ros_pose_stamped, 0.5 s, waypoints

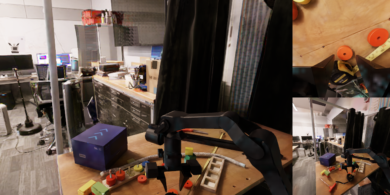R 383 38 30, -9 7 -99, -62 -78 0, 46. Camera 51 462 506, 71 -65 -27, -68 -73 -2
pose: {position: {x: 0.3827, y: 0.0379, z: 0.0299}, orientation: {x: -0.943, y: 0.328, z: 0.056, w: 0.019}}
gripper: {position: 0.0457}

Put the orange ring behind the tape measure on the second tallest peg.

pose: {position: {x: 0.3827, y: 0.0383, z: 0.0169}, orientation: {x: -0.943, y: 0.328, z: 0.057, w: 0.019}}
gripper: {position: 0.0279}
